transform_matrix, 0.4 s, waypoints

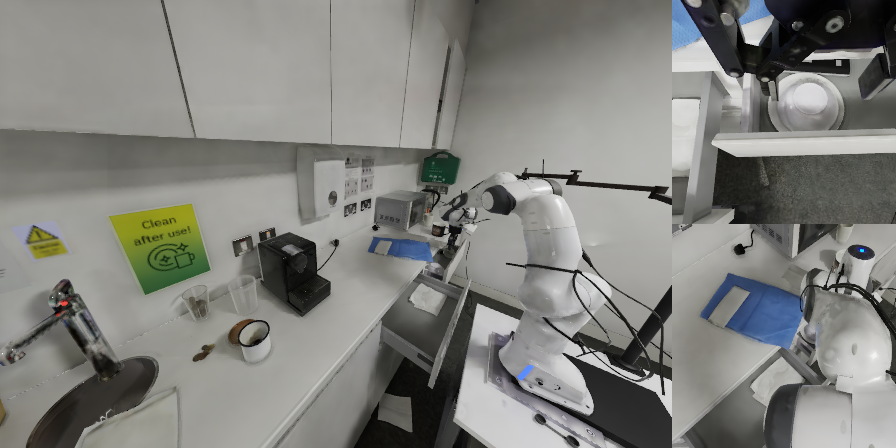R 361 -537 21, -1 0 -100, -4 -100 0, 76. Camera 220 784 605, 61 -71 -35, -76 -65 0
matrix: 0.999 -0.040 -0.006 0.361 -0.040 -0.999 0.001 -0.537 -0.006 0.000 -1.000 0.021; gripper: 0.076

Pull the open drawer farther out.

matrix: 0.988 -0.039 0.148 0.368 -0.039 -0.999 0.000 -0.534 0.148 -0.006 -0.989 -0.031
